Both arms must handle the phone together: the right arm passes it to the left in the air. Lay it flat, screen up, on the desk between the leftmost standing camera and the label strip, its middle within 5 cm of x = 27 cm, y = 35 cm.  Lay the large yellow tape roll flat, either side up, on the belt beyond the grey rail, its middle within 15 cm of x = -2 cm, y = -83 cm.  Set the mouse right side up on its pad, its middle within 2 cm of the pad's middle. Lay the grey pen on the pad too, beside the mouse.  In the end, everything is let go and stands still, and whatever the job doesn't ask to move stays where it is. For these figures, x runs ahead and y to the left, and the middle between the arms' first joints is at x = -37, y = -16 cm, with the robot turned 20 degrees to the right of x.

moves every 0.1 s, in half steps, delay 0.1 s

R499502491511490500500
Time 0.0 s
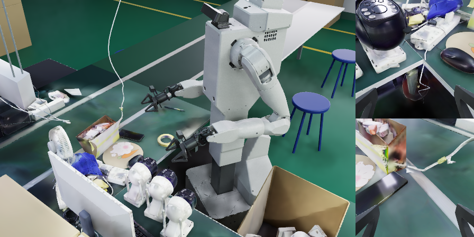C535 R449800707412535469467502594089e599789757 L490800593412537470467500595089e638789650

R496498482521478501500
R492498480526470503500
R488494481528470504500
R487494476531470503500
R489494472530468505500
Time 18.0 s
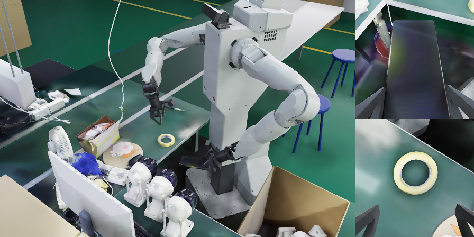C535 R477795663529595490479496402088e471737777 L535810585423561518522499597070e625688535

R485508482502536488500 L543496447499470502490
R483508477497536490500 L549500448500470500490
R478510473494538494500 L549500448498470499490
R479512469491538495500 L541496447497470501490
R478516467491538495500 L539496446499470502490
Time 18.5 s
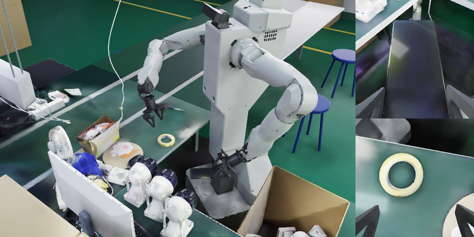C535 R472796656530592476447495415088e473741776 L547811571422562494492500600070e623681535

R480518467491538495500 L539496446499468502490
R481520463489538494500 L538496443499468504490
R482520462490538492500 L538496442499468504490
R482522462490538492500 L536496441499468504490
R482522462489538494500 L534496436497466501490e521494506
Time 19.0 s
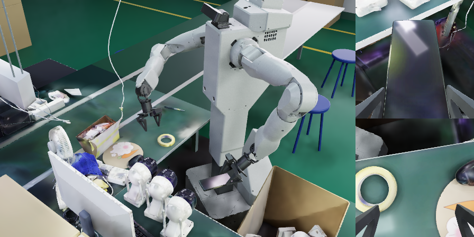C535 R466799648523588459423491437088e477748776 L557811559426562473465498594070e623679535

R485522460489536494500 L528496434497466501490e525498507
R486524463492536493500 L520494428497462503490
R487522459492538493500 L510496421496466505490
R488522457490538492500 L503498429498480506490
R490524458488536491500 L501504428499482504490
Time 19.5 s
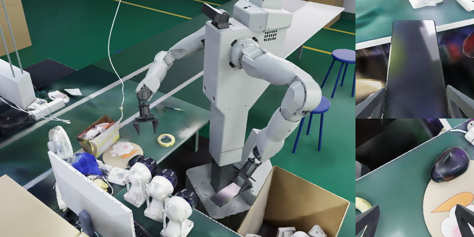C535 R459802638509583445406489468088e484759772 L566812542439563451438500578070e626678537

R489526460490536492500 L494504423497480503490e523510506
R489526460490536492500 L489506424497480503490e528516506
R490524456490536492500 L480506420496478505490e524520504
R492524457490536492500 L479500441496484505490
R495526456488536491500 L480492472496498505490
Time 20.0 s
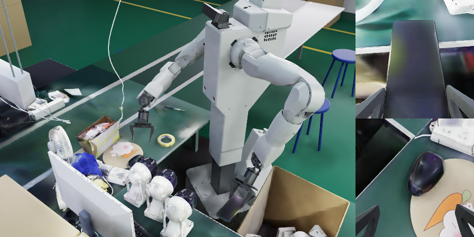C535 R451805628491577437400491503088e496773763 L567816526449562440424501565070e630680537

R497524456488534491500 L491492497
R501522462493528491500 L496494499
R505518468494522494500e535526462 L497494497
R503510480495512496500e512508485 L497494497e513500505
R493504489496510499500 L498496499e515502505
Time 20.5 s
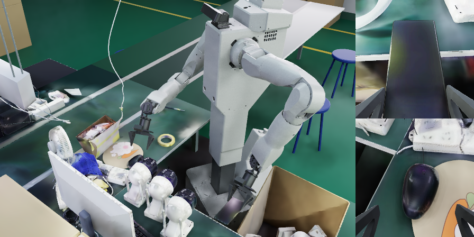C535 R450810619479573435404498529088e510785750 L566815524449561440424501565070e630681537

R484504492496512499500 L490494498
R490504486496512499500 L485494499
R505510481497510497500 L496498501
R504510482497512497500e512508483 L508504503
R499508485495512496500e507504488 L504502501
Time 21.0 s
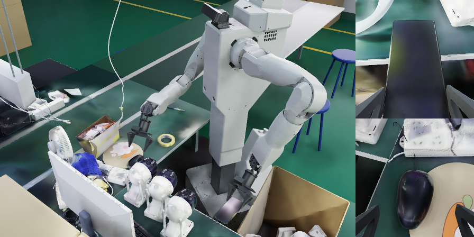C535 R447810617472572436408499539088e512787747 L565814523448560440425501566070e632681538

R492502493498506499500
R494502498
Le509504503
Le509504503
L496498499
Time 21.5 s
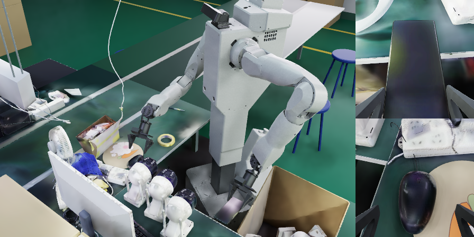C535 R447812616471571436409500542088e513787745 L566815523448561440425501566070e632681538

L494498498
L506502500
L506504500
L504502499
hold
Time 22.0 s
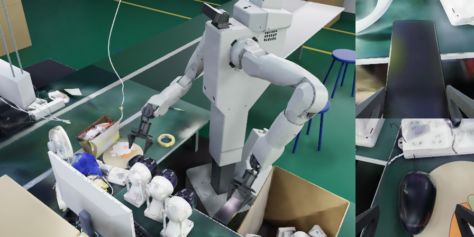C535 R447812616471571436409500542088e513787745 L565814523448560440425501566070e633682538

hold
hold
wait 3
R492516487500506500500 L486510486
R482530472500510500500 L472518471
R486544463499510497500 L459524460
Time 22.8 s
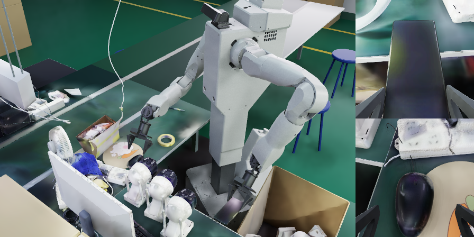C535 R444814614467571438411500546088e514788742 L564816522449562440425501566070e633684538

R490550462499508497500 L454524456499502502490
R496552477e494498481 L456524458
R498552489e488494498 L458524457
R496542499 L458524457499502502490
R488534509 L456524456
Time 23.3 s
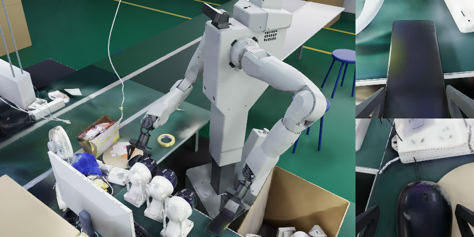C535 R444826607467571438413502549088e515788736 L553823511447561441426501567070e633693538

R495520509502502501460 L456522456
R498508506501502503460 L452518455
R501504504500500500460e484492514 L457514459
R501502504500500500460e480490514 L462512463
R500504506502498501460 L475514476
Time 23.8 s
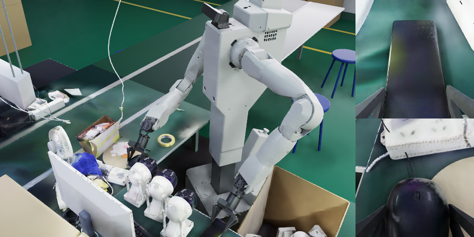C535 R443828607465571438413501550070e514788736 L544828501447561441426501568070e632702538

R497502508502500501460 L483516483
R498480506 L493512489500500500521
R495458507 L499510497501500498521
R474462518497504501490e473486522 L504510499501500496519
R454476532497508501490e469484527 L501504503
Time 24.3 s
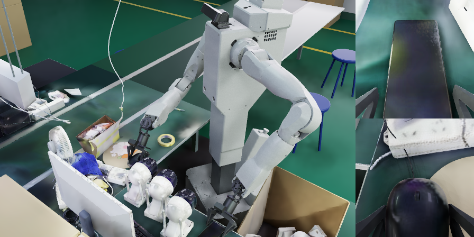C535 R442825609466572439413501550070e512787738 L541829499446560441426500568088e631706538

R439492546501510503490 L504504501
R437502550501512503490 L504504501
R448506545500512500490 L514484514
R451504542500510500490 L525466526
R448504543500510500490e474484525 L531450532
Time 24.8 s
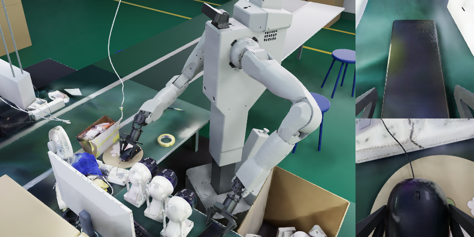C535 R428823620460571442419501558070e507784743 L541826502445560442427499569089e632703538

R448504543500510500490e471480526 L542450530
R459498532501508503490 L548456539
R483496511 L548460543
L544466542
R505496493e482488508 L539472533
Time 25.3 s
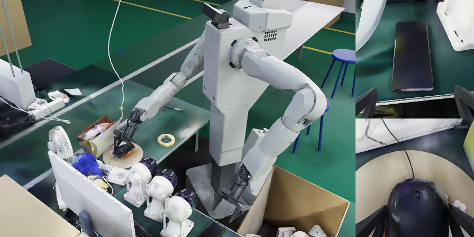C535 R420824627456571446422500563070e504782747 L550816510445560442427500568089e633689538

R505496493e478486509 L531476526
R499494497 L521486514
R487494506 L517490512
R494498504 L516490514
L518490515
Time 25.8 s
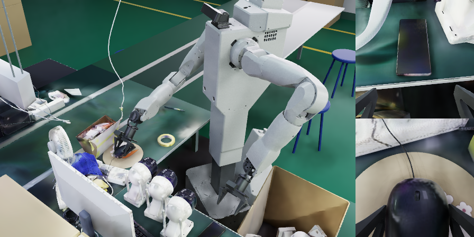C535 R421824626457571445422501562070e502781748 L555812515445560442427500568089e633682538

R503502497e480486510 L517490512
R503502497e477484511 L514490509
R495496502 L513492511
R492496505 L514492509
L514492509
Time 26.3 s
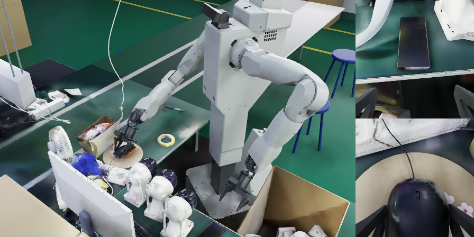C535 R421823626456571445422500562070e500779749 L558810518446560442427500568089e633679539

R508506496 L511494506
R505502498e487490506 L506496502
Re487490506 L504498501
R496496501 L504500501
R495498502 L504500501
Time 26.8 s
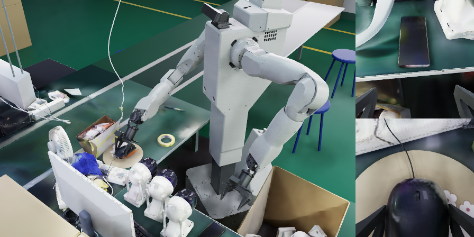C535 R422824625457571445421501562070e498778750 L558809519446560442427500568089e633678539

L504498501
hold
hold
hold
hold
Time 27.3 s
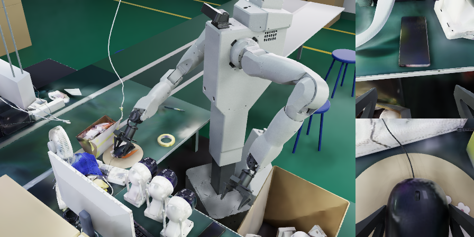C535 R421824626457571444422501562070e498778750 L559809519446560442427500568089e633678539

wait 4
R501508498
R501514496
R503516497
R503512497
R504512495e491494501
R505514493e489492500
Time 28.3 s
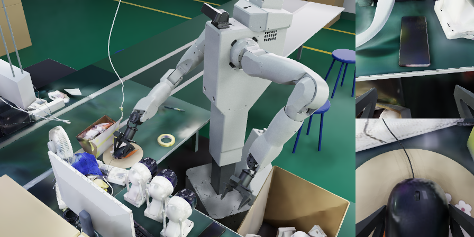C535 R420826626456571445422500563070e498778750 L559809519446560442427500568089e633678539

R501512496
R497506503
R497506503
R499506504
R499506504
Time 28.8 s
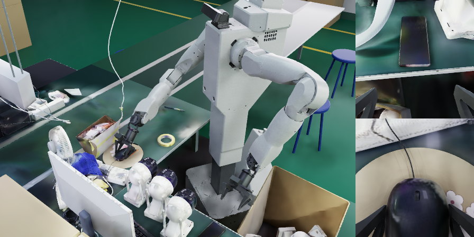C535 R422828624457570444421501562070e497777750 L559809519446560442427500568089e633678539

R499506504
R499504504
R501504504
R501504503
R499504502
hold
R499502502500500500521
R499500502500500500521
R500500500500500500518
hold
R503498497
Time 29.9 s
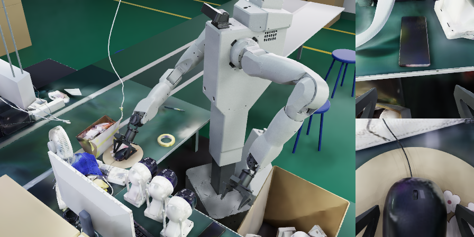C535 R421828625456571444422501562088e497777750 L559809519446560442427500568089e633678539

R503498497
hold
R507470505
R510442512
R527428520500500500461
R538434529500500500461
R560462528499500497475
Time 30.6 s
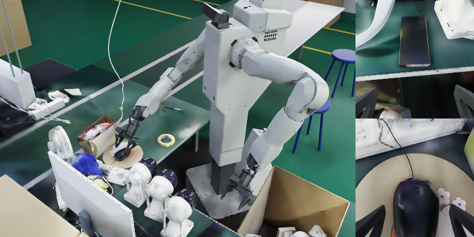C535 R424817627456571445422500562064e497777754 L559809519446560442427500568089e633678539

R572492530e518500551
R582508527e518498551
R574504531503500499500
R563494531
R571496526
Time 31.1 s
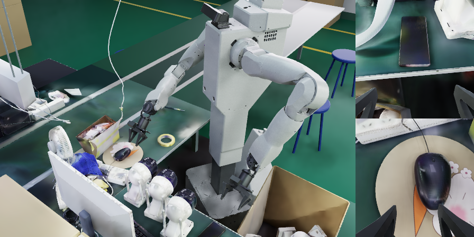C535 R442813635455571446422499563048e503778766 L559809519446560442427500568089e633678539

R575502527501500496500e517496542
R575504529e511492545
R566496528
R560490528500502500500
R571498526
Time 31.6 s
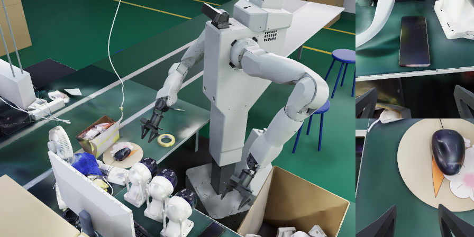C535 R459812641455572447423499564048e509778775 L559809519446560442427500568089e633678539

R578504526e525498537
R577502528501500496500e523496536
R572500530
R569496527
R573500527
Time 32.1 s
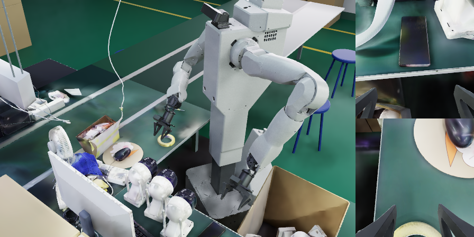C535 R475812647456573448423499564048e515778782 L559809519446560442427500568089e633678539

R569502527501500496500
R559502524
R545498516
R526500510e527508508
R521498508e528508506
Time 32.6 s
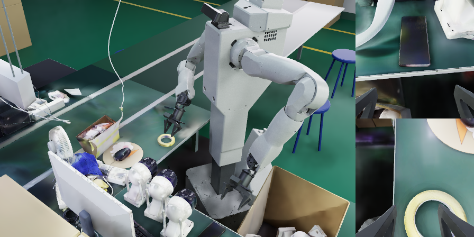C535 R488812652457574448423500564048e522779788 L559809519446560442427500568089e633678539

R525502507
R528498506
R522498504
R518498504
R515500505e523508502
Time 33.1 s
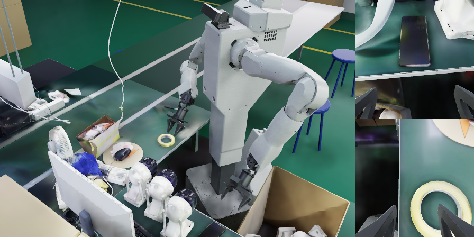C535 R493812654457574448423500564048e527780790 L559809519446560442427500568089e633678539

R517500506500502500500e526508503
R521502506
R515498499
R506494496
R503496497
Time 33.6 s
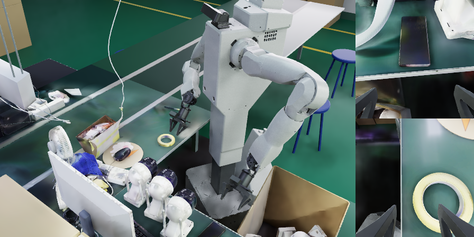C535 R496812656457575449424500565048e530780791 L559809519446560442427500568089e633678539

R501496496
R501498496
hold
hold
hold
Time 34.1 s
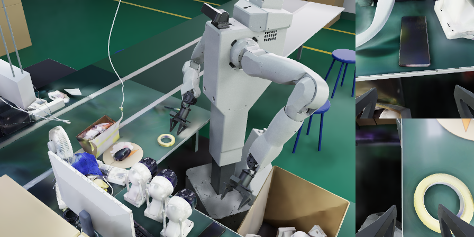C535 R496812656457574449424500565048e530780791 L559809519446560442427500568089e633678539

hold
R493518495
R487536489
R479550486
R476552485
R481548487e512514483
R486542491e518514485
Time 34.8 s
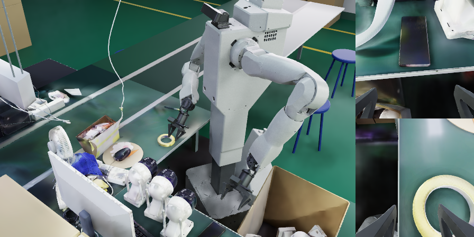C535 R492822652457574449423500564048e530781788 L559809519446560442427500568089e633678539

R499538496
R502534501
R499520502501500498460
R499508502501500498460
R500502500500500500465
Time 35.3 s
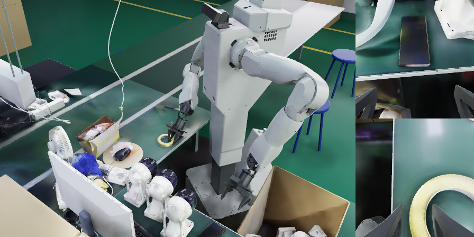C535 R491827652456574449424499565020e531783787 L559809519446560442427500568089e633678539

R503504499501500498481
R502504501500500500481
R500502500500500500481
R501484503
R501466503
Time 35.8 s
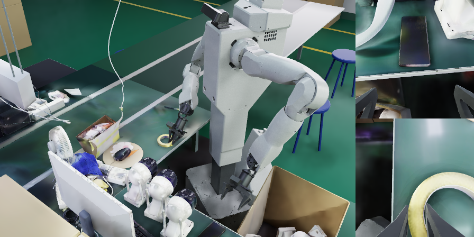C535 R492828652457575449424500565020e532783786 L559809519446560442427500568089e633678539

R502444501
R496430499e512506496
R496454499e514506497
R505486498
R509504499
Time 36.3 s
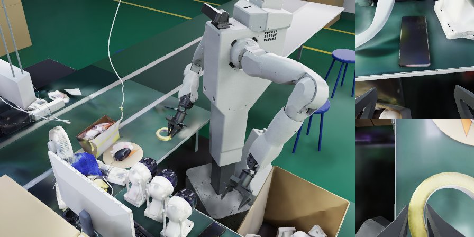C535 R491816652456574449424499565020e533783786 L559809519446560442427500568089e633678539

hold
hold
hold
R485498522
R474500544
R463502565502504501490
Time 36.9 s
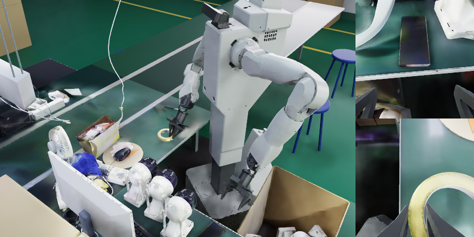C535 R492817653458574448423501564020e533783788 L559809519446560442427500568089e633678539

R459502572502506501490
R467502569
R469502568502502501490
R464502570502504501490
R465500568
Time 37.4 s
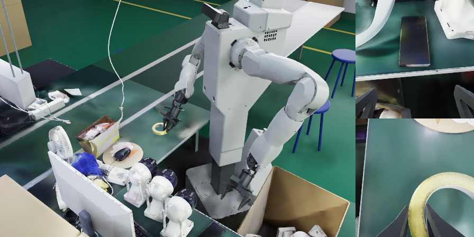C535 R482817669456574450425501566020e530773801 L559809519446560442427500568089e633678539

R467502569502504501490
R466502571
R467502569
R467500569502504501490
R464500570e503450544
